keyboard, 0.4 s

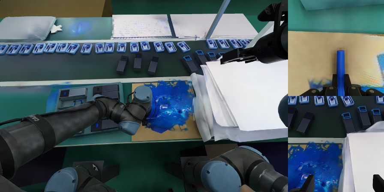R 330 322 319, -3 87 50, 100 -1 7, 88. L 6 725 230, 0 100 -1, -8 1 100, 12. Camera 750, 1 88 47, 100 -1 0

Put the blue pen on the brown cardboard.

L> r1 z14
